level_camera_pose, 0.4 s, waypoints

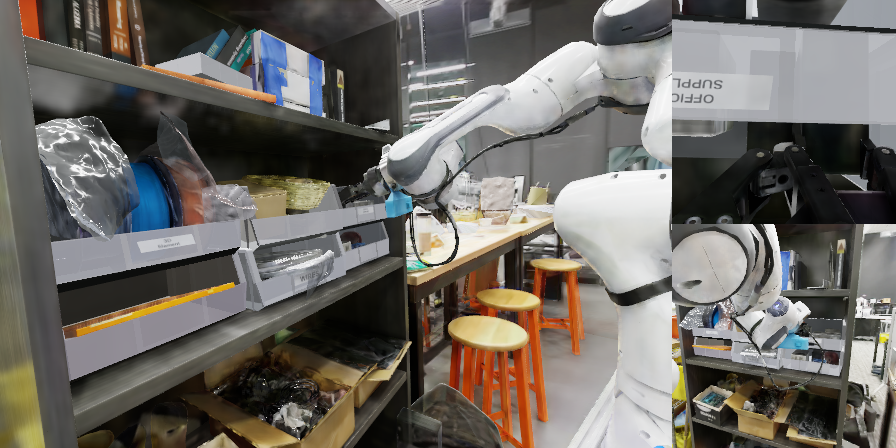R 2 41 894, -79 39 48, -51 0 -86, 36. Camera 624, -1 11 99, 100 5 0
R500510473421539548449500414036

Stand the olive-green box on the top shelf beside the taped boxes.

R501496473420537547449500414000
